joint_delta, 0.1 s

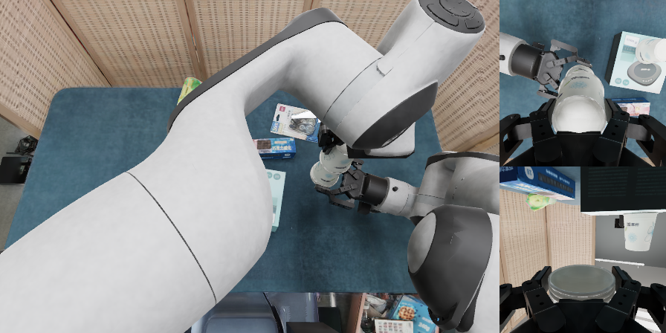R joints -4 32 -25 -131 88 75 -27, 486 -226 171, 32 95 0, -95 32 0, 72. L joints -30 24 -18 -82 8 105 85, 485 -227 335, 1 0 -100, -1 100 0, 58. Camera 237 -29 857, 36 -1 -93, 1 -100 1

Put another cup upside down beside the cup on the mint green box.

R500500500500500500500499 L559424501406473519641499
